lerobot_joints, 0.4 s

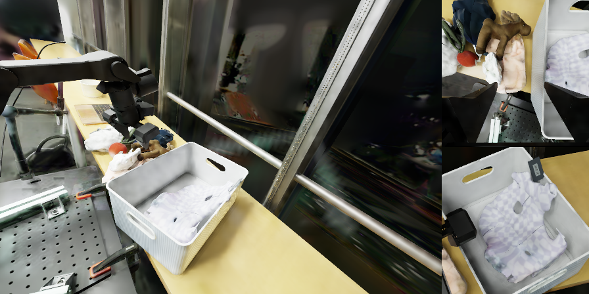R joints 18 121 129 -82 -2 -6, 432 146 213, 25 11 -96, 40 -91 0, 84. Camera 292 -401 545, 61 63 -48, 78 -58 22
{"j1.pos": 18.1, "j2.pos": 121.1, "j3.pos": 128.5, "j4.pos": -81.6, "j5.pos": -1.6, "j6.pos": -5.5, "grip.pos": 97}

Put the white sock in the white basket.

{"j1.pos": 29.2, "j2.pos": 122.6, "j3.pos": 129.6, "j4.pos": -82.4, "j5.pos": -0.9, "j6.pos": -0.3, "grip.pos": 98}
